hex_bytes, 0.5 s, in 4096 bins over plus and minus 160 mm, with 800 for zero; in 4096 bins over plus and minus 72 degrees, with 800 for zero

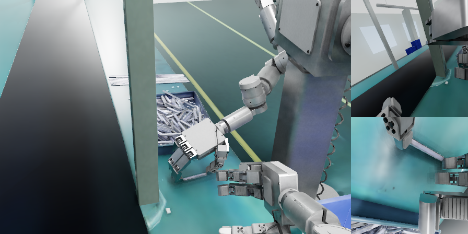R 61 681 863, -3 99 13, 100 2 4, 66, tips -58 -53 144, -82 -139 146, -47 -138 137, -5 -90 64. L 100 502 524, -94 33 -8, -9 -1 100, 128, tips -61 48 147, -94 190 126, -73 218 119, -11 105 32. Camera 710, 0 49 87, 100 0 0

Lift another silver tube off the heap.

7F380083A8097FD8025057F684F8237EE7E28067656E0858800800800800800800800800800018800800800800800800800800800800800800
